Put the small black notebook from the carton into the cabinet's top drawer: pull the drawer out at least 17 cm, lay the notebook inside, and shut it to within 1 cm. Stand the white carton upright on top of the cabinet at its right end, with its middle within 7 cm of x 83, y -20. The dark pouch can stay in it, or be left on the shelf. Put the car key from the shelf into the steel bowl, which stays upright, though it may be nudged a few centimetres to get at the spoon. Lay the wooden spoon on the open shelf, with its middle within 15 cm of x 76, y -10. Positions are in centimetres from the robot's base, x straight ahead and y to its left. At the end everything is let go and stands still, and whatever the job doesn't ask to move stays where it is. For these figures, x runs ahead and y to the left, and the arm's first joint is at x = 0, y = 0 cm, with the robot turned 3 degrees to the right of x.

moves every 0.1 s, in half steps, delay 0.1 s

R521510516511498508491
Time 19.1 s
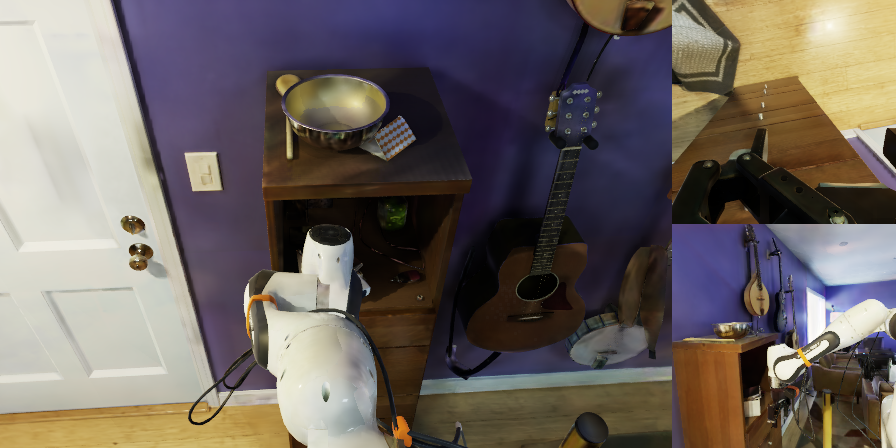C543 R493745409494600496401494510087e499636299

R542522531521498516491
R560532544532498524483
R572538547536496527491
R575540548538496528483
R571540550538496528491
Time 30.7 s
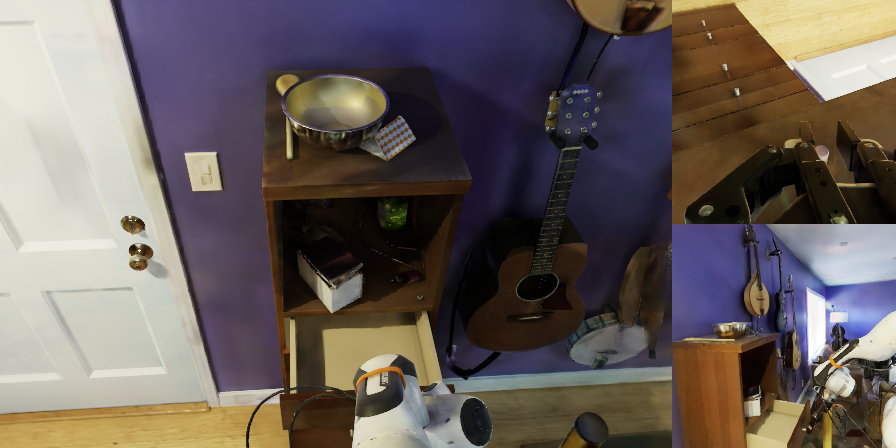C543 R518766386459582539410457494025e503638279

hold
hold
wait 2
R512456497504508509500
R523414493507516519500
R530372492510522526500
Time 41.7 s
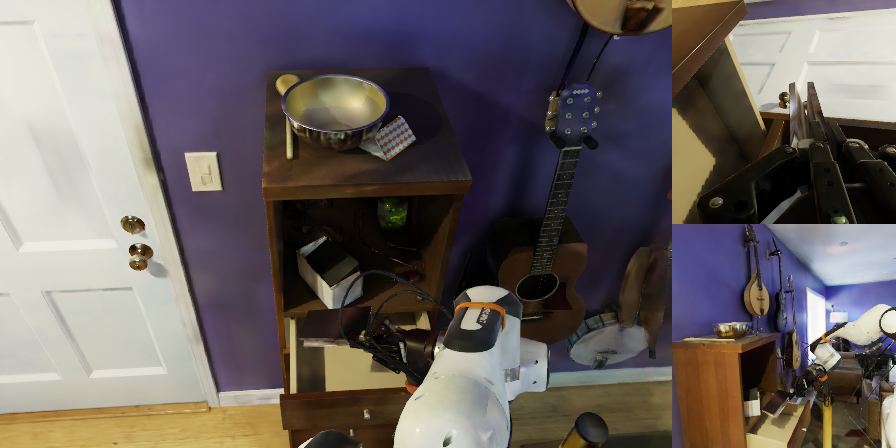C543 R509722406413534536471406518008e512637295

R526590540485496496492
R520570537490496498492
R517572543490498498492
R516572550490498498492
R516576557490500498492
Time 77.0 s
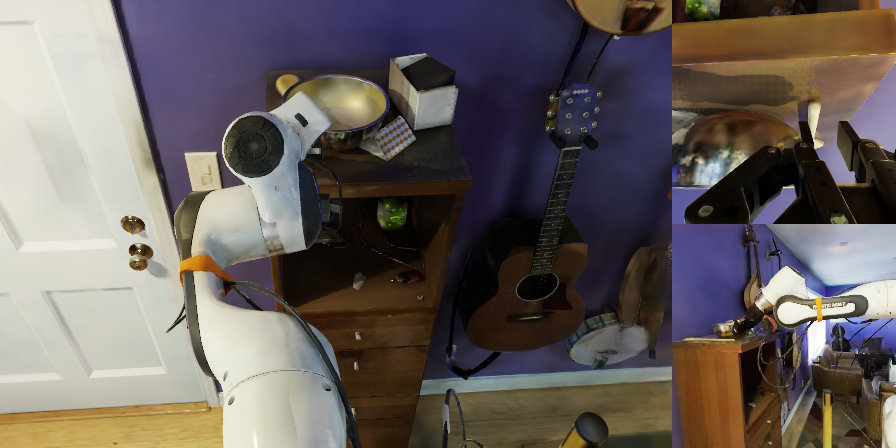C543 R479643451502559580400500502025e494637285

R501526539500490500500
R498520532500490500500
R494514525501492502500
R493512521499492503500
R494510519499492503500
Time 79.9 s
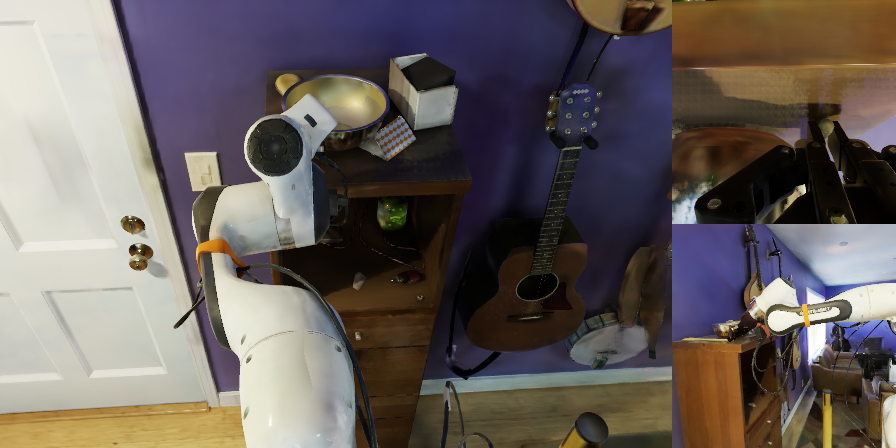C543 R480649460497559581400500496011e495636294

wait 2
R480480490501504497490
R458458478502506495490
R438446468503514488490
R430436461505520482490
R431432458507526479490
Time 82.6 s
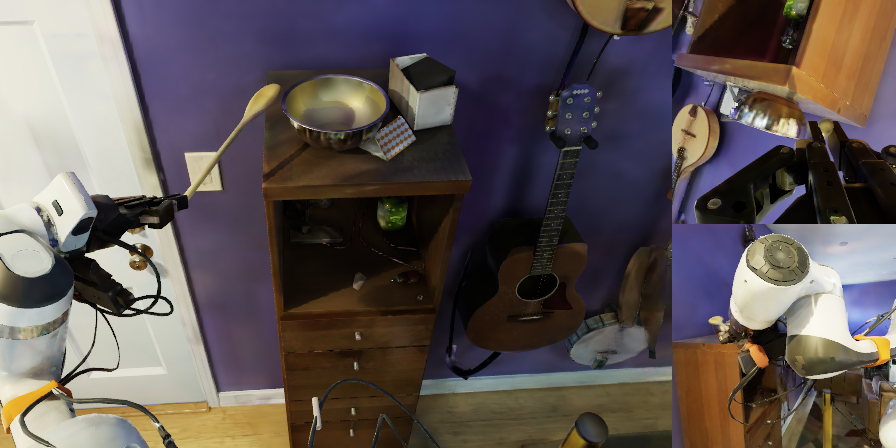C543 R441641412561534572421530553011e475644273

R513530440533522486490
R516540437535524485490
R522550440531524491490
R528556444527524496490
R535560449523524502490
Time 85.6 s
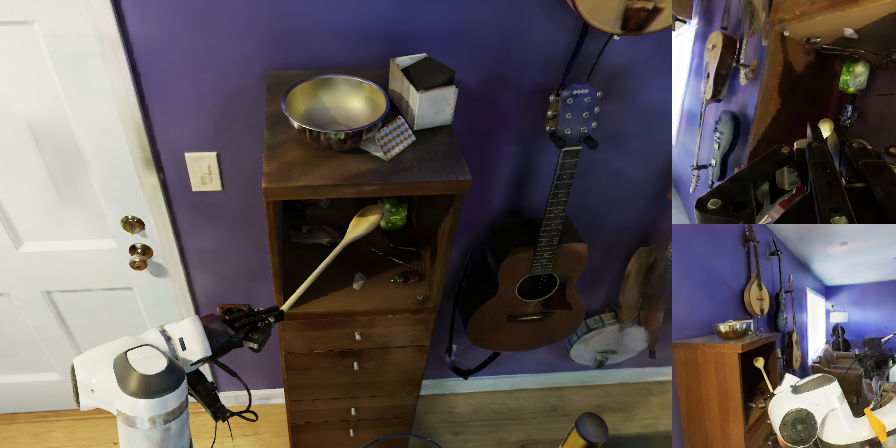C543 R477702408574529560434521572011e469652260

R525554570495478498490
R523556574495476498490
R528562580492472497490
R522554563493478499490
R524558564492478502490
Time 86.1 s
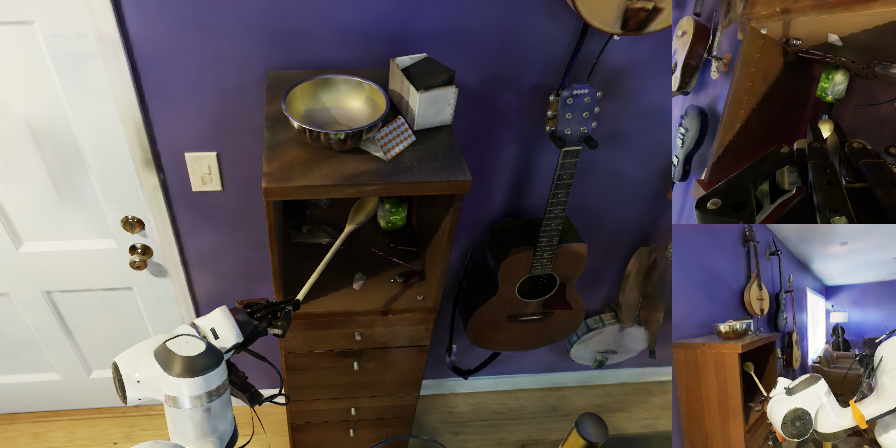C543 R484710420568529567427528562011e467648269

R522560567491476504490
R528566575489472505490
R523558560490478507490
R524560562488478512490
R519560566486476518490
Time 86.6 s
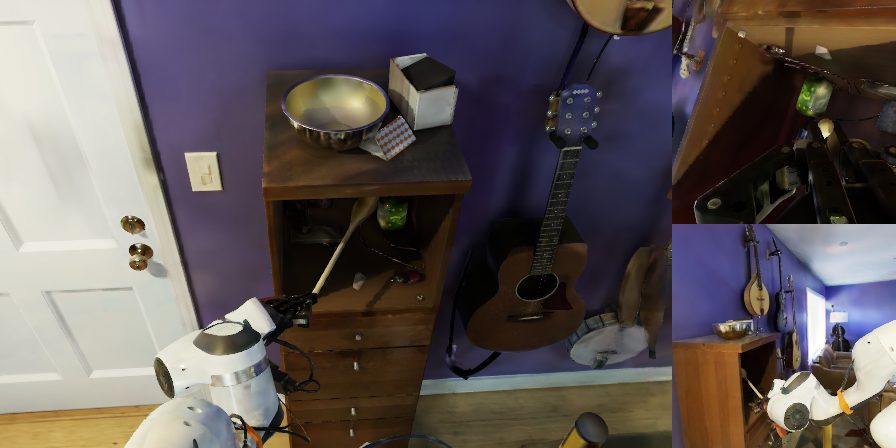C543 R491718430561533572421533552011e467645280

R523564575485472523490
R519554562486478522490
R522558563485478523490
R519562566485476523490
R522566572484472526490
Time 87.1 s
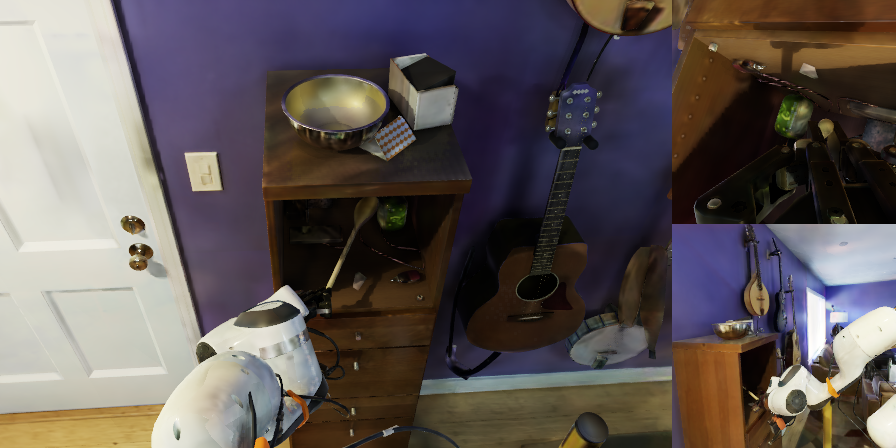C543 R498726440550542576413531540011e473641294

R516558559485478525490
R514558556485480525490
R507554550486480522490
R502550546487480520490
R501544539489482519490
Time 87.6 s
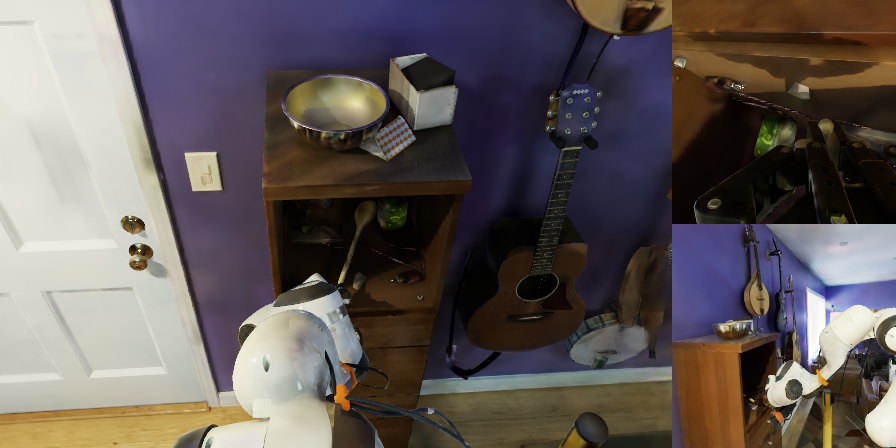C543 R504733449538551577408526529011e487638308

R499538534491484518490
R494530525492486515490
R489526519495488512490
R487524515495488509490
R488524512496490506490
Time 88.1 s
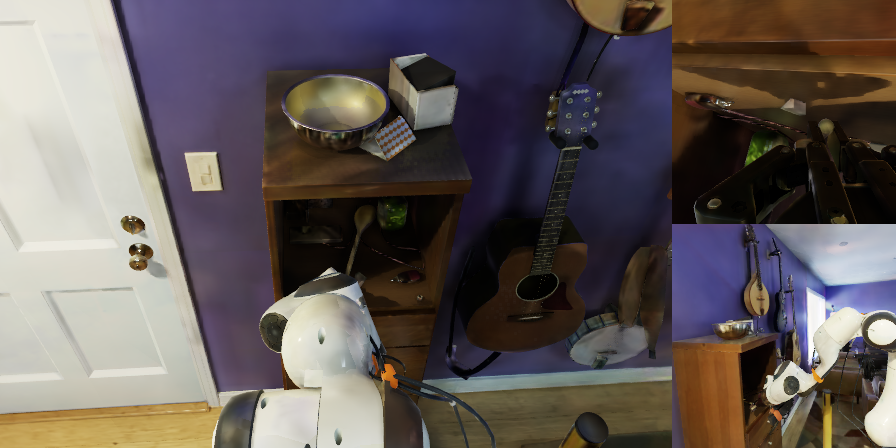C543 R506738454532556576405521524011e497638316

R490524512498492505490
R493524512498492505490
R494520510500494504490
R493514508500496504490
R492510506
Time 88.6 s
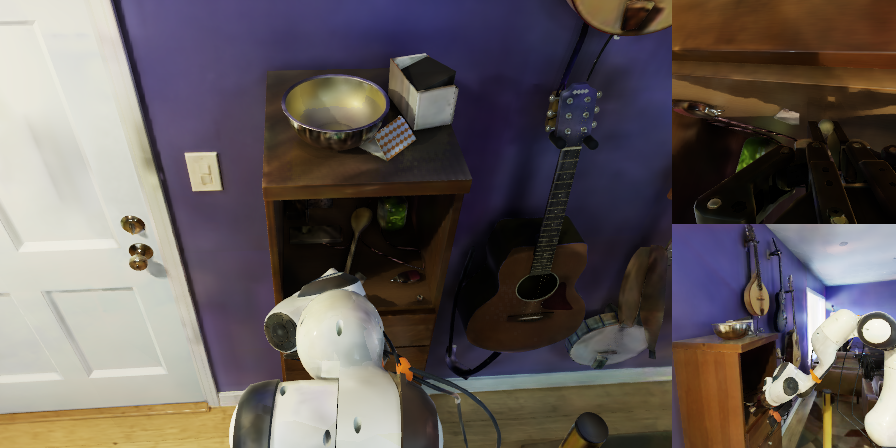C543 R506741456530557576405521522011e501639319

R492508502
R491508500
R491508500500496504515
R491506500500496504515
R491506500500496504515
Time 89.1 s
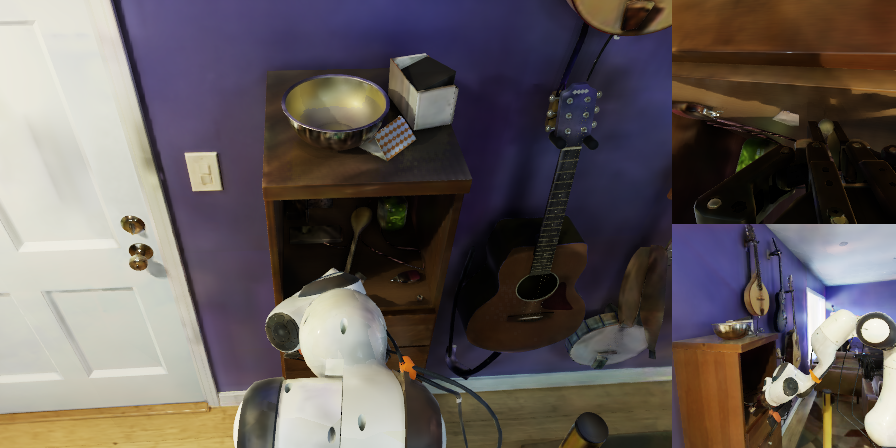C543 R506742456529557577405521521015e502639320

R493502499499498503507
R496500500
R497498499
hold
hold
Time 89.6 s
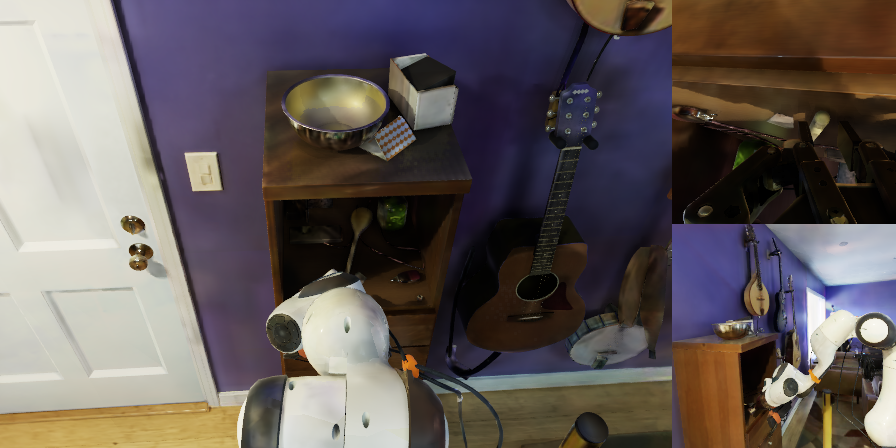C543 R505743457528558577404519520026e503639321

hold
hold
hold
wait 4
R496476493
R493454486
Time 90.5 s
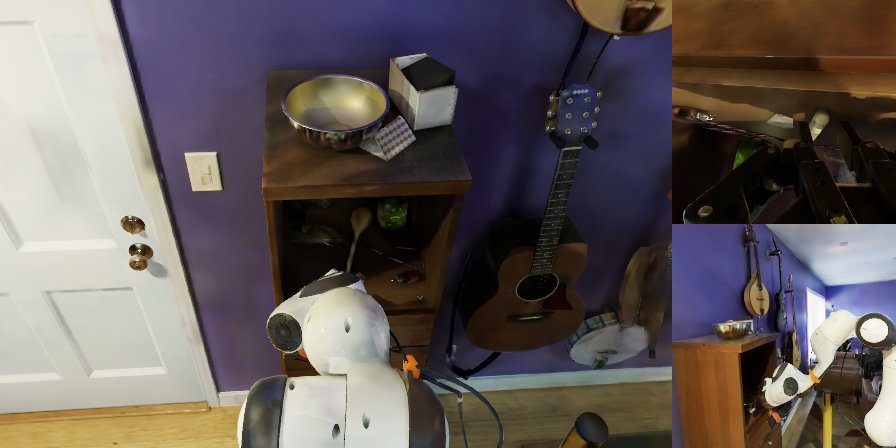C543 R505743457527558577404519520026e502639320

R509446487502512504507
R525446488504524505507
R542460491506536508513
R553476490506542508508
R564488491504546509514
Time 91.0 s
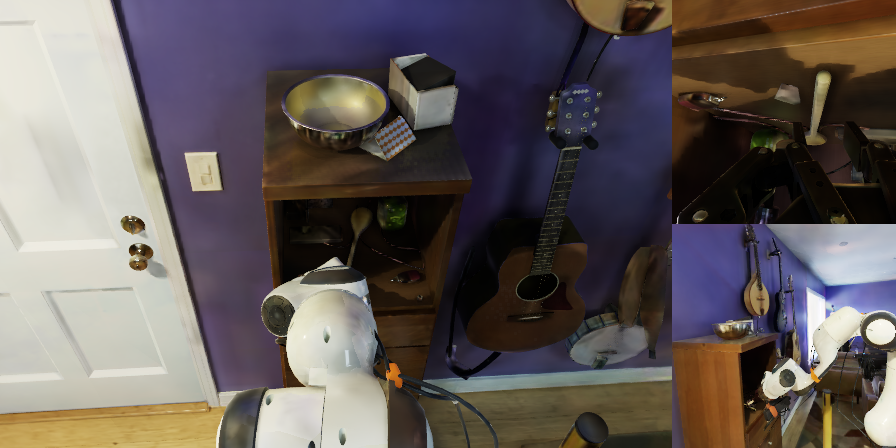C543 R506734457532559574406511531038e498638316

R567494492504548509508
R569498495503550510510
R569498500501550511500
R568502507499548512500
R569510513497548512500
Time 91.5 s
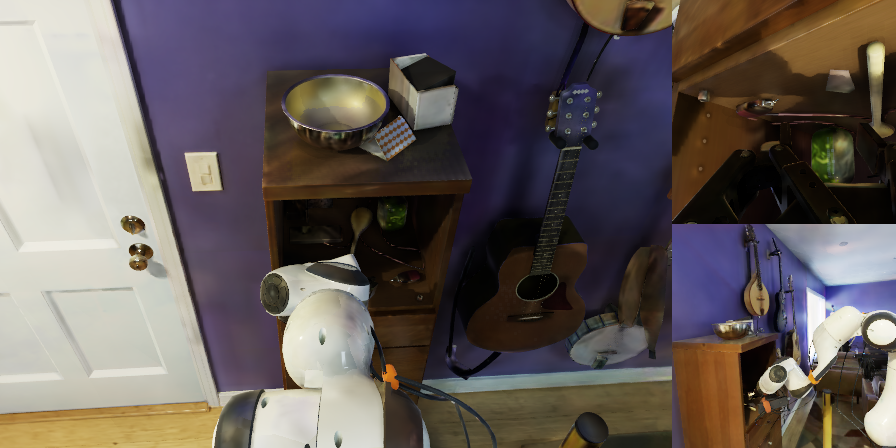C543 R518732457548560564419502559053e498638316

R569518518494548516500
R570526521493548517500
R568528525494548519500
R563530525493544517500
R544528521494534514500
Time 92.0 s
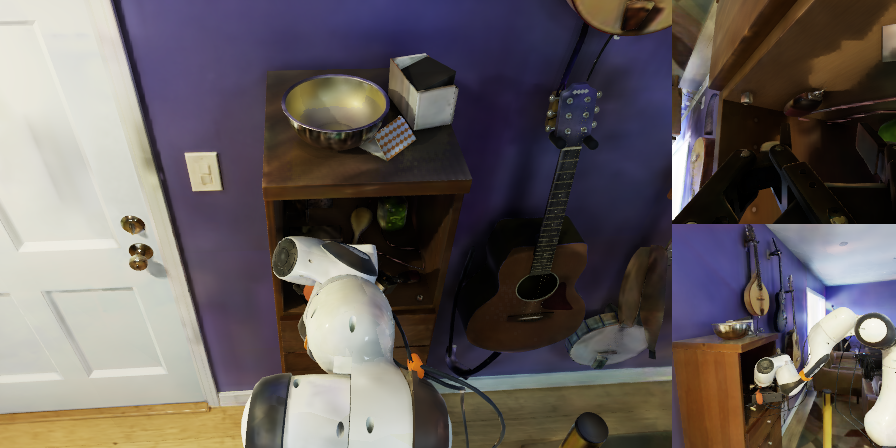C543 R532732458559566547441496580053e505640322

R536526520493532512500
R532522516494530510500
R529518515493530508500
R524518513494526505500
R521518512495524503500
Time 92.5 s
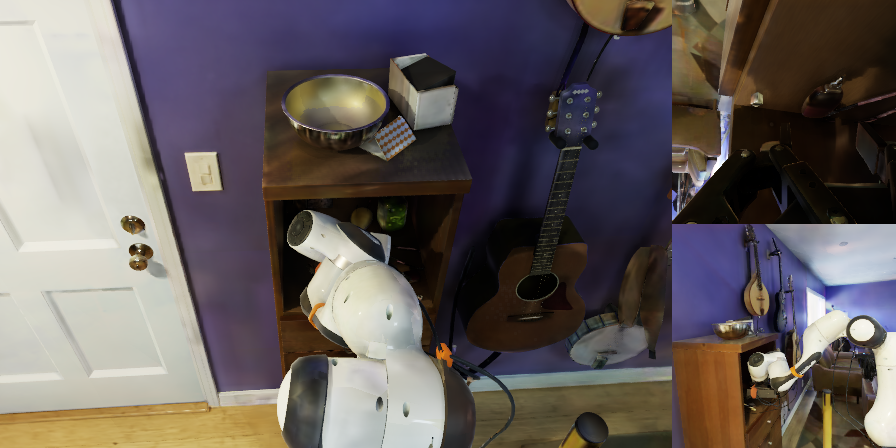C543 R540733461561571534456495590053e513643329

R519518511494524501500
R517516512494526501500
R517516512494526501500
R515516513494526501500
R512516510494520501500
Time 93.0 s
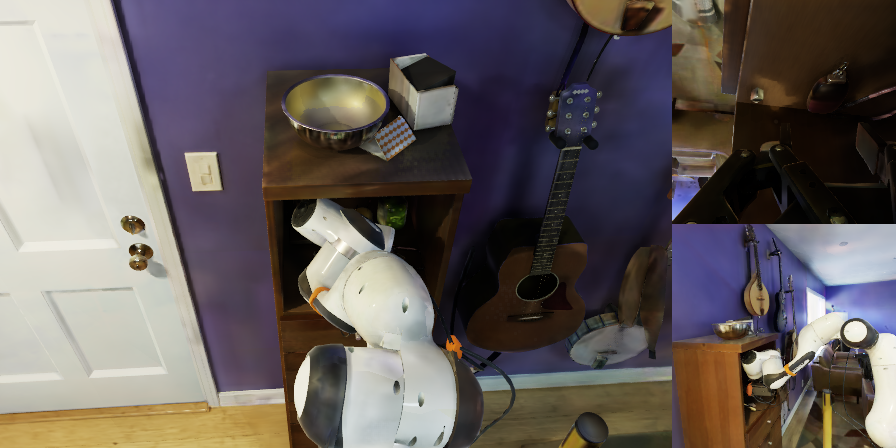C543 R543734463564573525467497594053e517647334

R507516505496516500500
R504514503497512499500
R503512496496510497500
R502510495496508497500
R502510495498508496500
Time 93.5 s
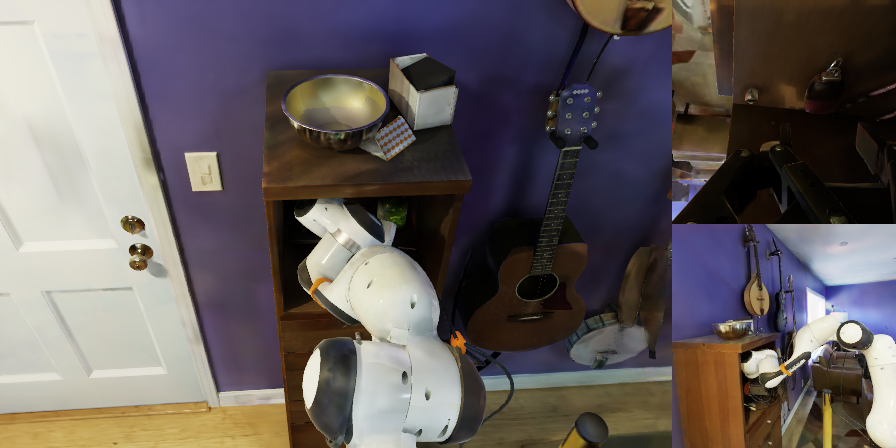C543 R544735464564574521471498596053e519649338

R501508497499506498500
R501506497
hold
hold
hold
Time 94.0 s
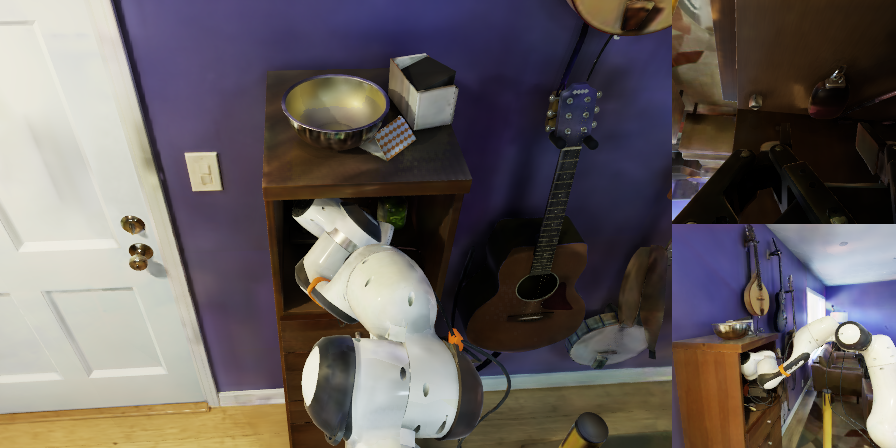C543 R544736464565574518474499597053e518650339

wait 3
R505514506498500501500
R508524512497500504500
R510532515
R511534517496500506500
R511530517
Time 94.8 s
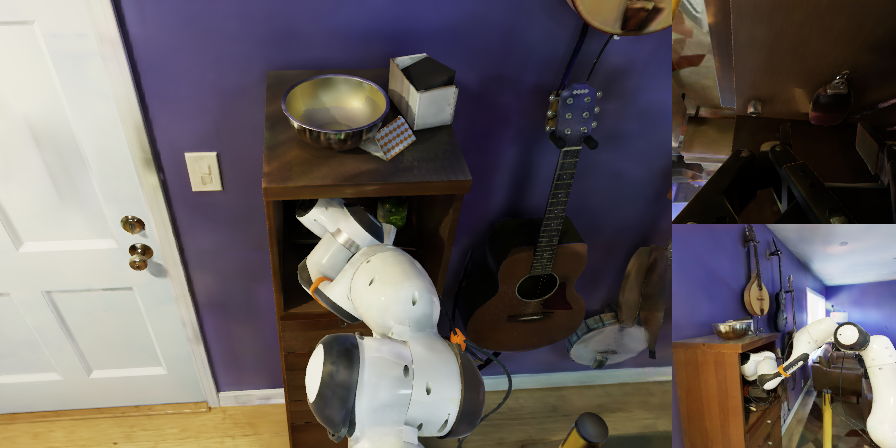C543 R545739464564575517475500597053e519651341

R508520516
R507516514
R506514513
R508514512
R510514511
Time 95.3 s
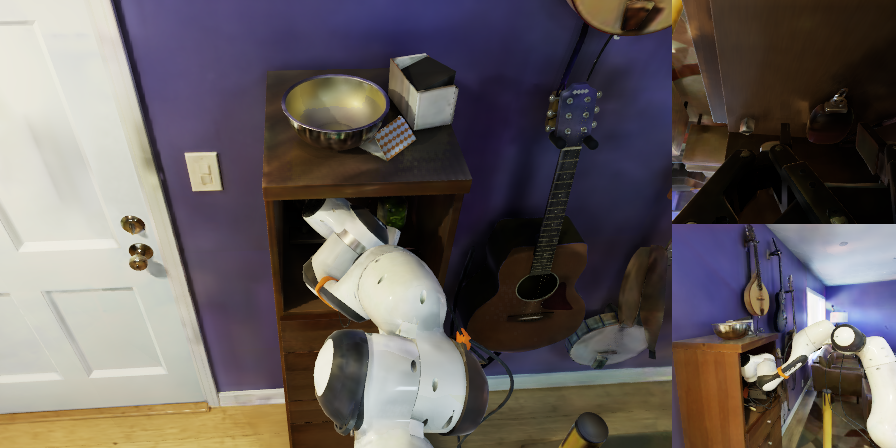C543 R546743466562577515476500597053e522654343

R507510510
R505504511
R503500510
R503498510
R503500510502496499460
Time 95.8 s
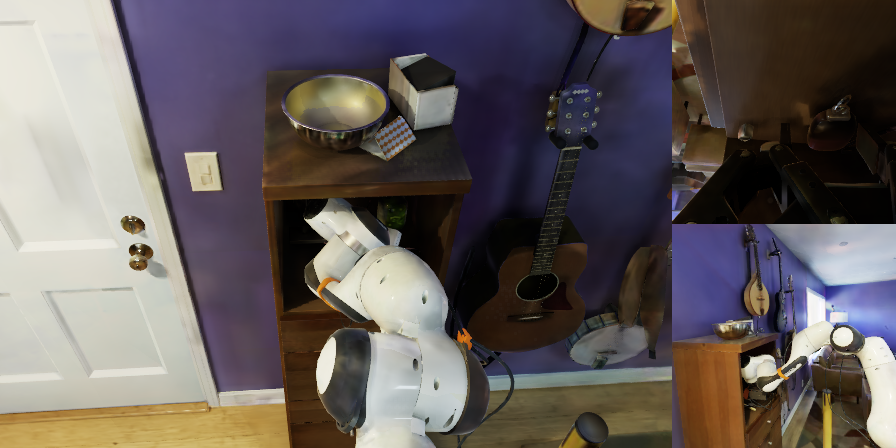C543 R547745466562577515476501597053e522654344

R504500509502496499460
R504500507502498499460
R501502506502498499460
R500504504500498500467
R500504504501498502468
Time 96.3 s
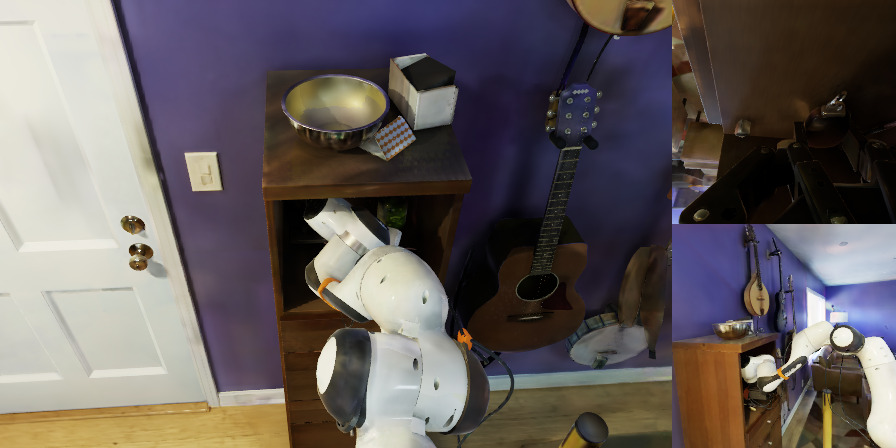C543 R548744466563576515475501597033e522654344

R499504503501498502468
R499504503
hold
hold
hold
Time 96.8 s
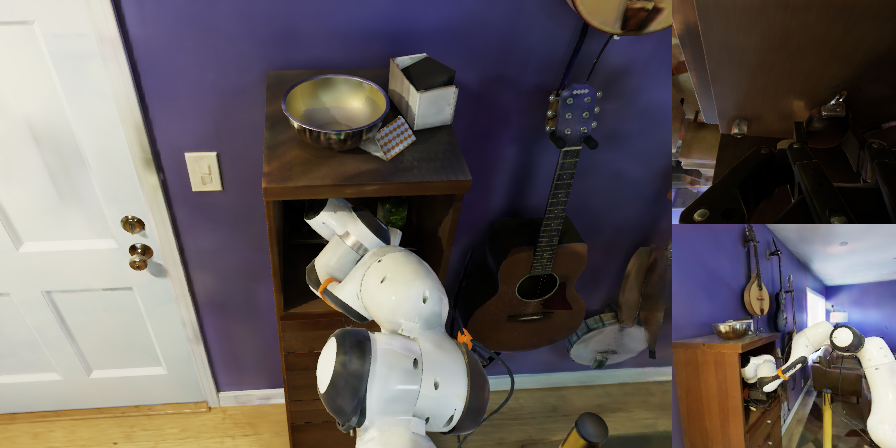C543 R548744467563576516475500597033e522654344

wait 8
R499502498
R498502496
R498502496
R498502496
R498502496
R496478487
R493452477499500498490
R486426440505490487490
R483400406509480473490
R482372377509474464490
R495388389507482465490
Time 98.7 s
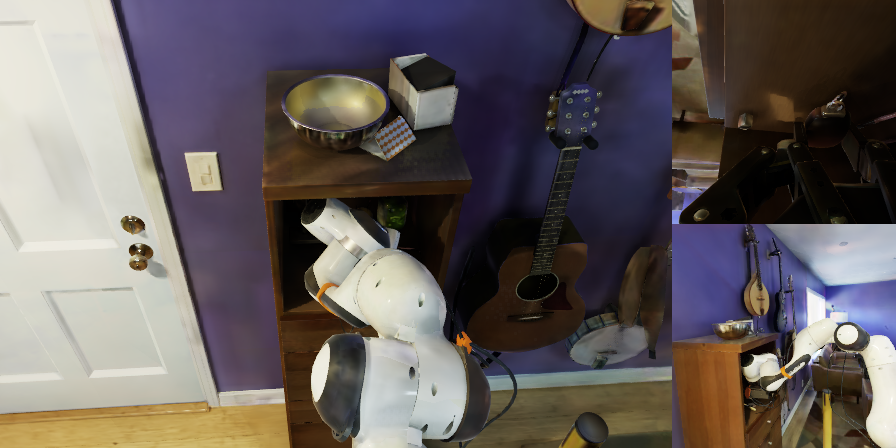C543 R544740464562575523467498594033e519650338

R499380380506484462490
R493370390498482470490
R487350395492478475490
R494370419494486478490
R493356426494486478490
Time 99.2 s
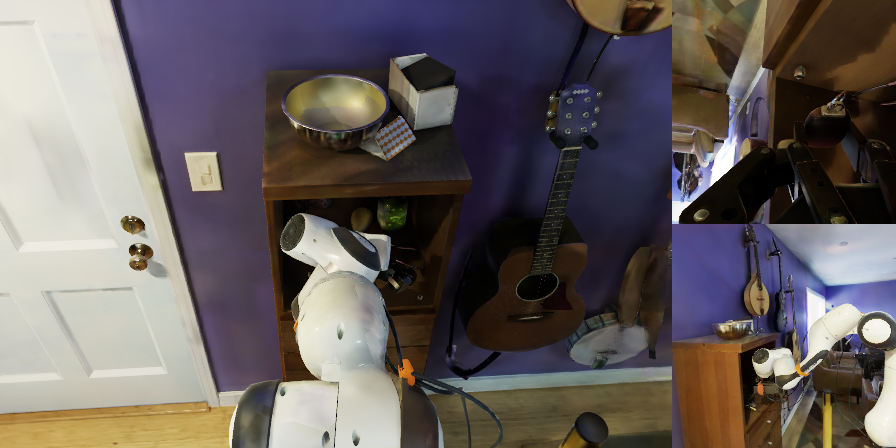C543 R541723450566567533453503588033e499639317

R486354427490482480490
R482344426488478484490
R484374441491484487490
R476370438491484487490
R473368435489482487490
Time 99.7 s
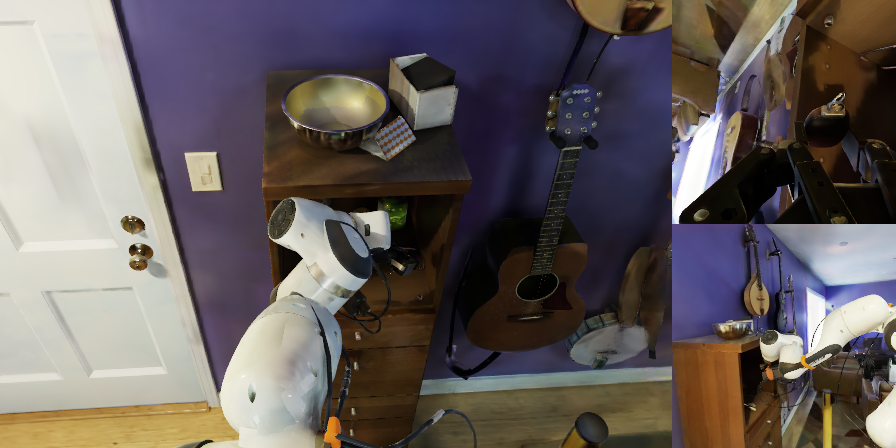C543 R539701441567564537443512581033e483638300

R468354431485478487490
R467340427484478486490
R463334429482476486490
R459330444485472492490
R457330457485468496490
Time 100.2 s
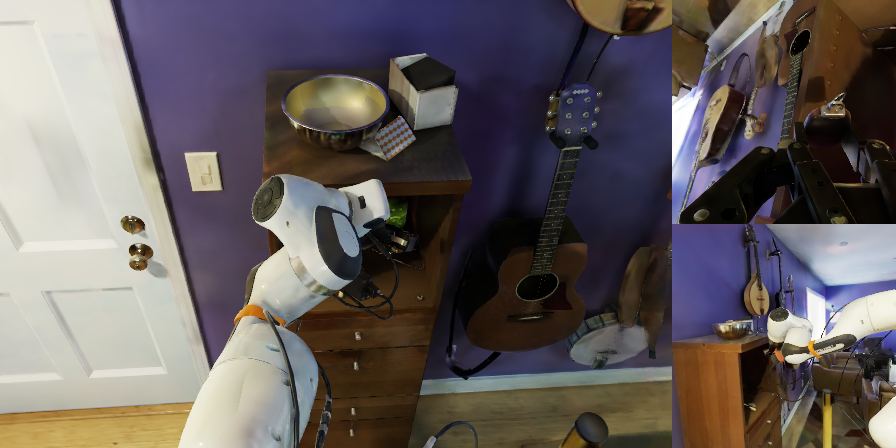C543 R534677433565563543432523569033e478640287

R459332475487464502490
R457336490489460505490
R456340510490456507490
R452344525491454509490
R445356551490456512490
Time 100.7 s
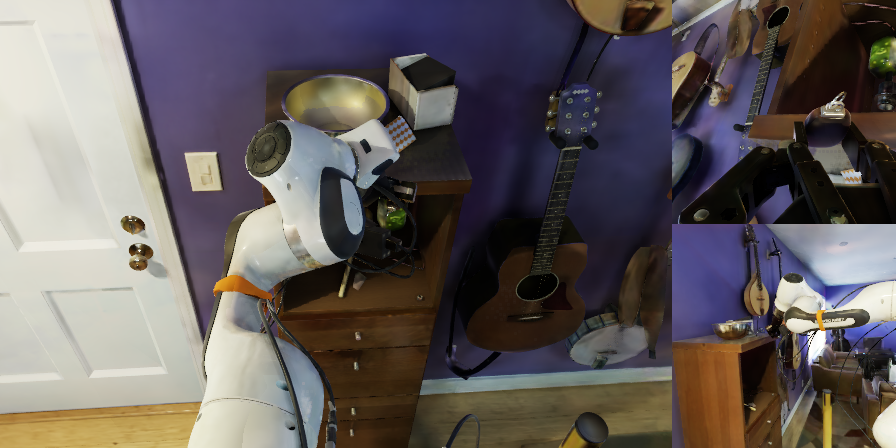C543 R528648431552565555417526549033e482640281

R440368574491460513490
R440396587493468512490
R445418592494474514490
R446432591495480513490
R457448563494486510490
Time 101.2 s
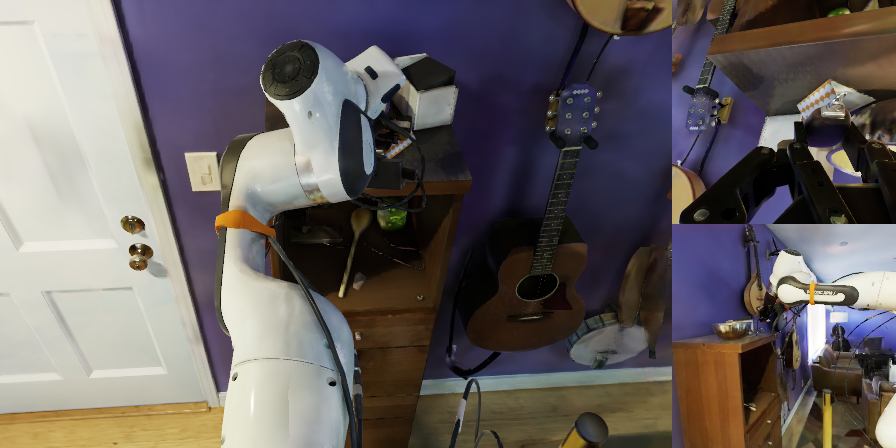C543 R520629444536568564407521530033e491637293

R454456560495486509490
R448460561496486511490
R442460568497484512490
R451464551498488510490
R452482552496488511490
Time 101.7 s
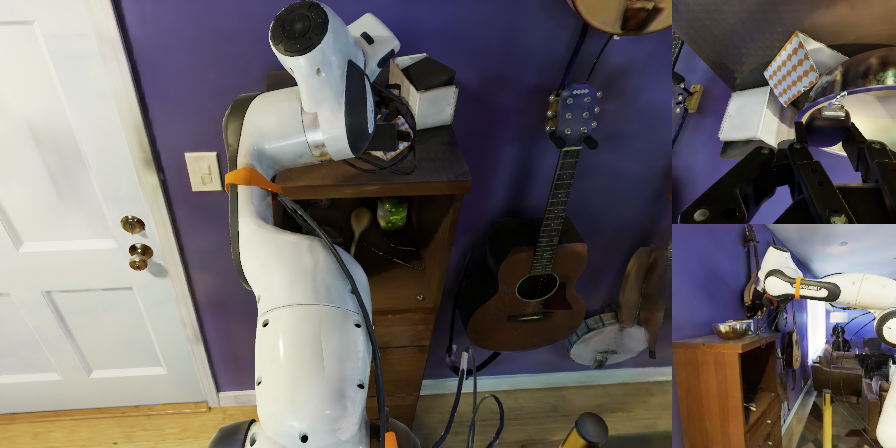C543 R515625458528570566404517523033e496637308

R451500555494486514490
R447512559492484515490
R454506543493488512490
R458518536495488512490
R458530532494488514490
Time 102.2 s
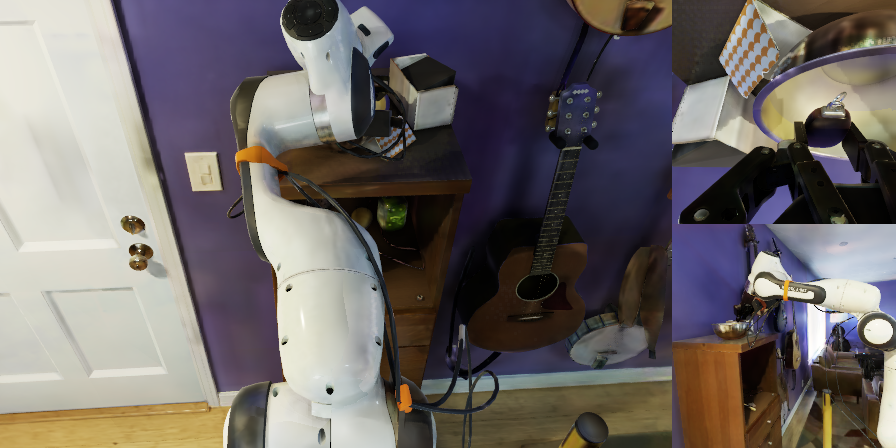C543 R510630470519573566402511516033e500639320

R455540531494488514490
R460524524496490511490
R462522523498490510490
R464518518500490509490
R464516513500492509490
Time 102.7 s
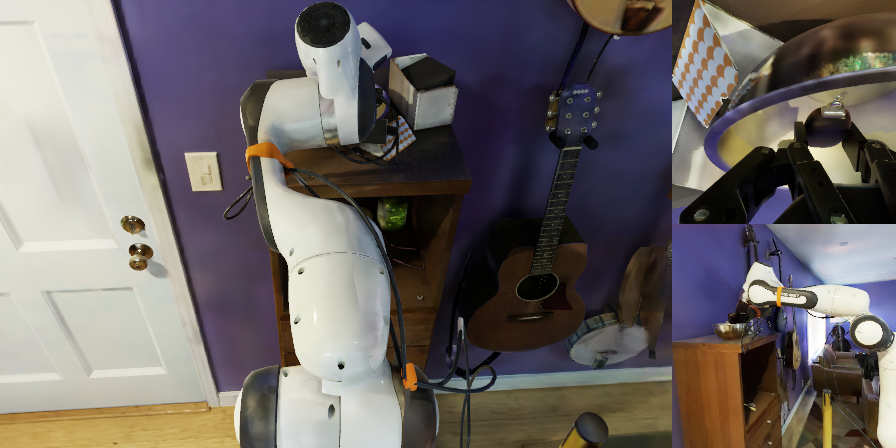C543 R506641478511576564401504512033e501641326

R467516510501492506490
R469512504500492504490
R472504498500494504490
R475500494
R478496491
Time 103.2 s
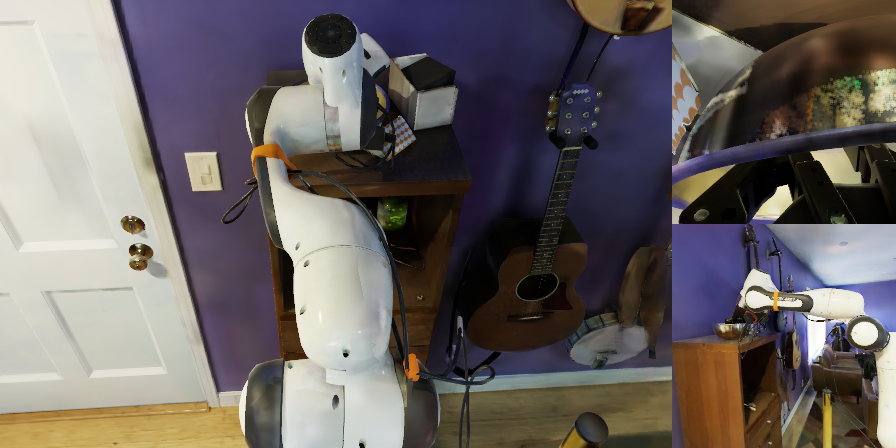C543 R504647482506577563400501509033e502642328

R480498490
R480500490
R481500489
R482502486
R483502484
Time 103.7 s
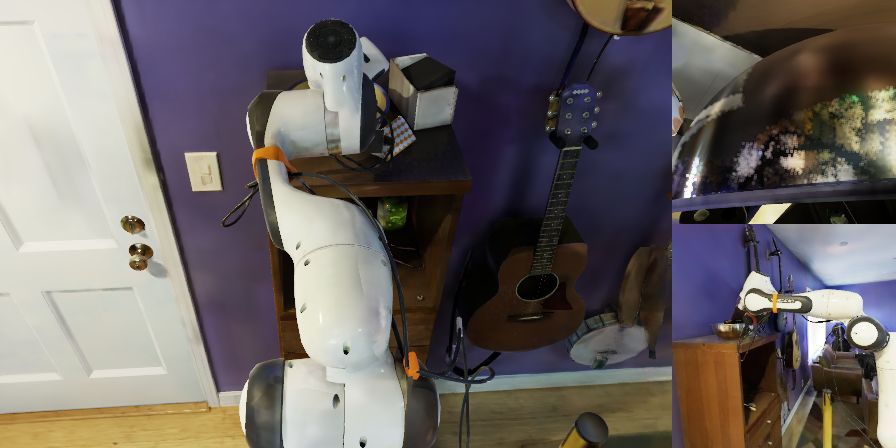C543 R504648483506576564400500509033e502642329

R482502482
R483500479
R483500479
R483500479497498499518
R483500479497498499518
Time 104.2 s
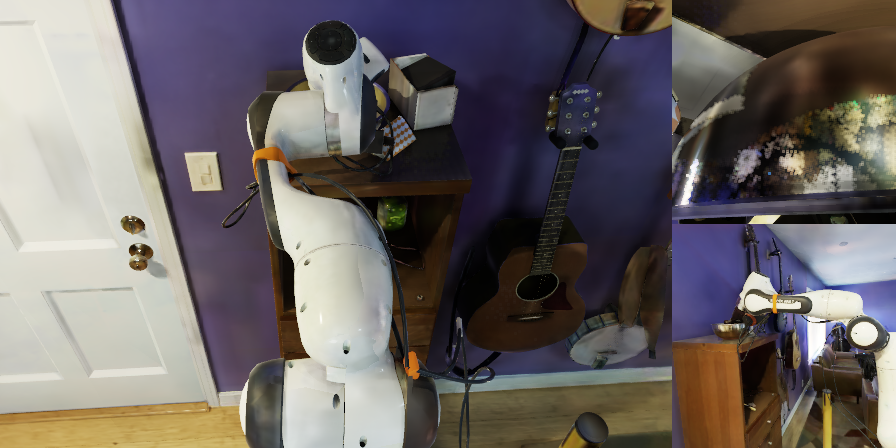C543 R503649483506576565400500509033e502642328

R483500479497498499518
R489496481497498499512
R497492484
R501492488
R504494494
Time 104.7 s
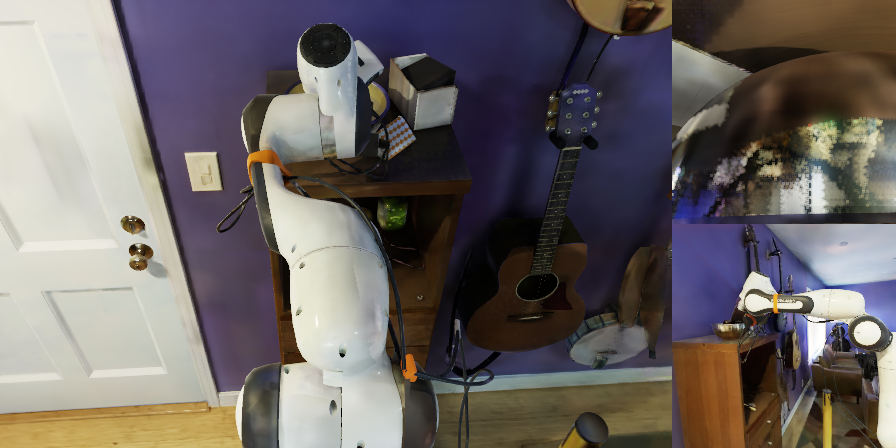C543 R501649481505577564400500507051e502641327

R503496496
hold
hold
hold
R499498503
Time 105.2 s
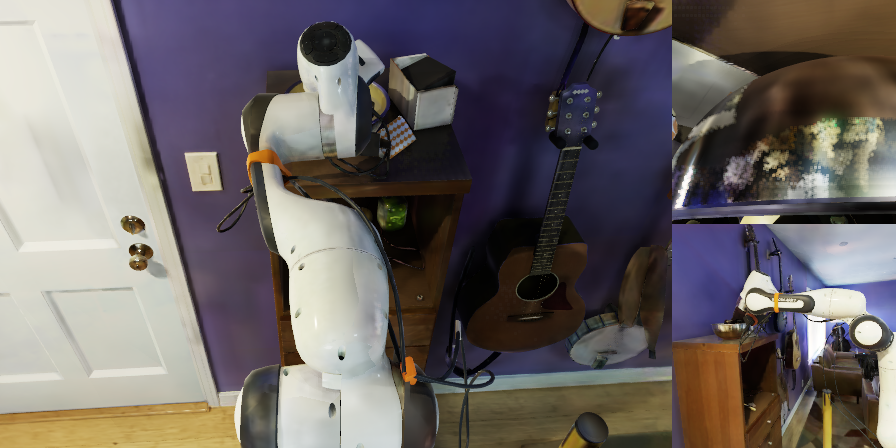C543 R502649480505577563400501508051e501641326

R500498504
R500498504
R500496504
R500498504
R500498504
R500498504
R500498504
R500500504
R500500504
R498502505
R500502504
R499500503
hold
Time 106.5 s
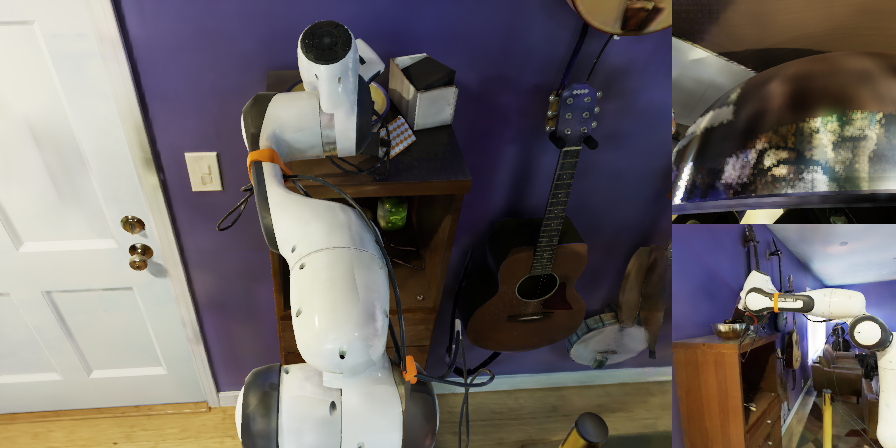C543 R501649481505577563400500507051e502641327

hold
hold
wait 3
R500464491503500501500
R498428483504500500500
R497398470506500499500
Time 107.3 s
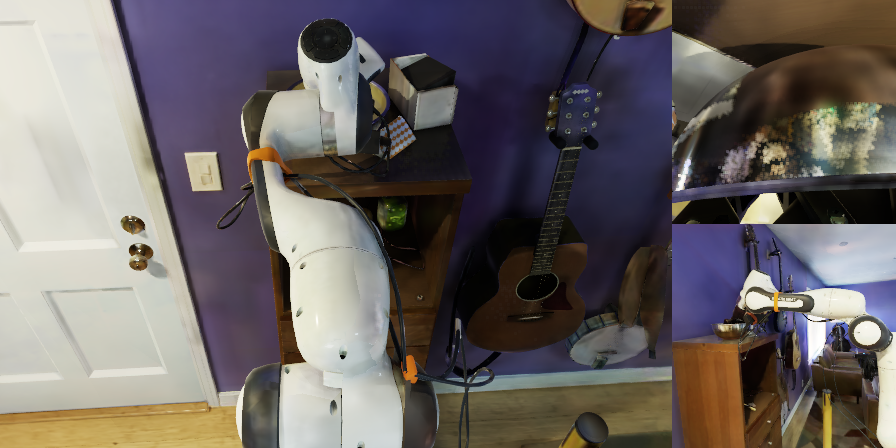C543 R501647481505577564400500507051e502641327

R496384460506500499500
R498384450506500499500
R498388441506500499500
R498392436508500498500
R497394435508500498500
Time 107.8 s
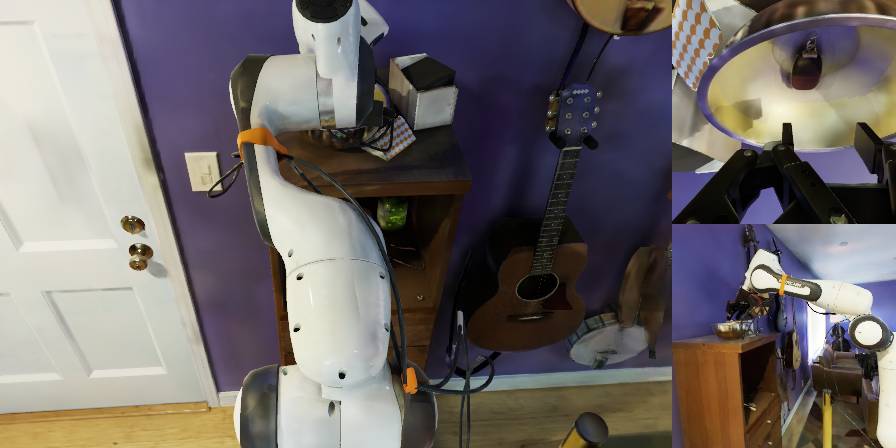C543 R501626473505574567400500507051e501641326

R499428452
R499462471
R501490488
hold
R502504499
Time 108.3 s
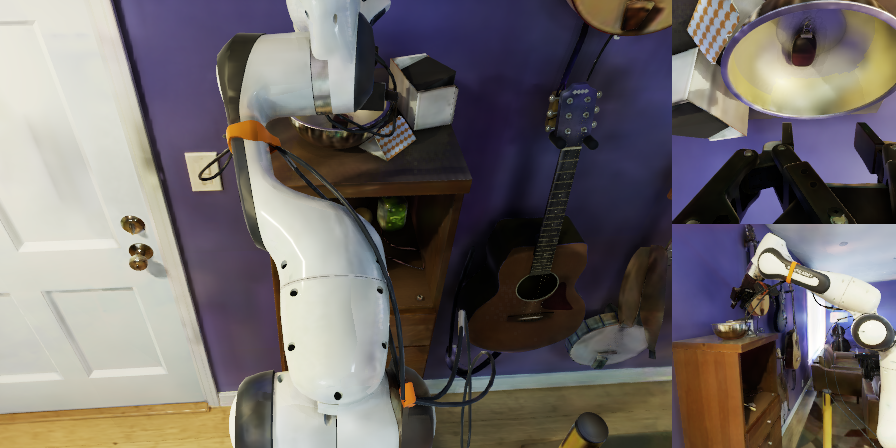C543 R500614465506572569400501507051e500640324

R500504500
R500504500
hold
hold
hold
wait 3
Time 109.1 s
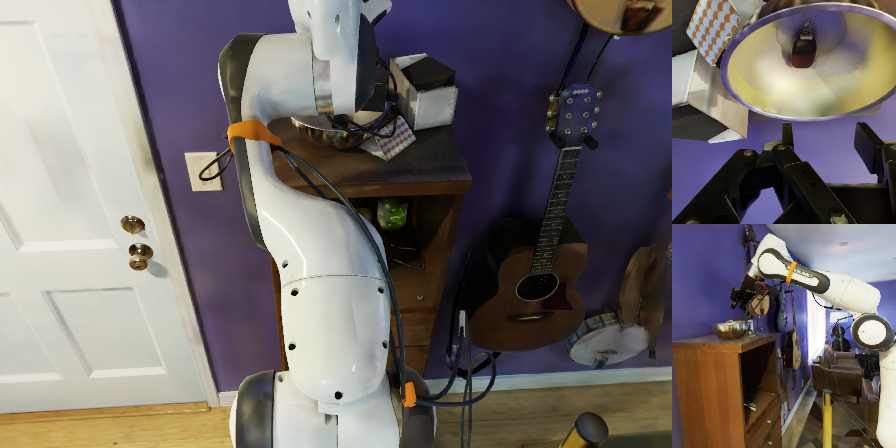C543 R500615466505572569400500507051e500640324

hold
hold
hold
hold
hold
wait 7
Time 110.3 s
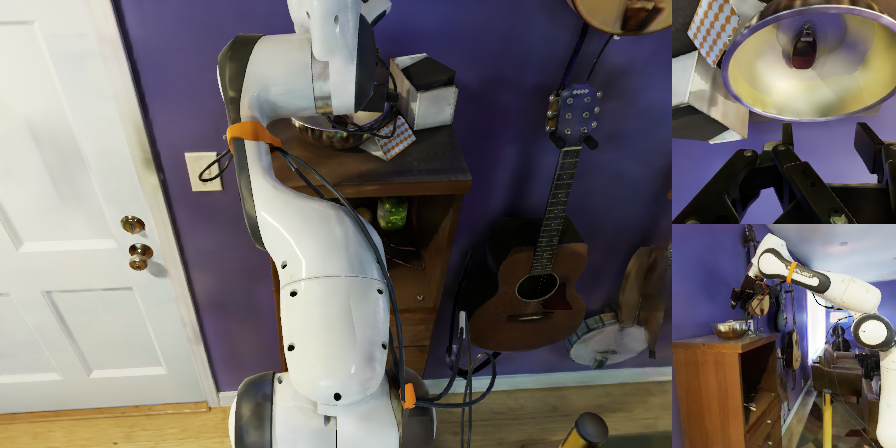C543 R500615465505572569400501507051e500640324

done
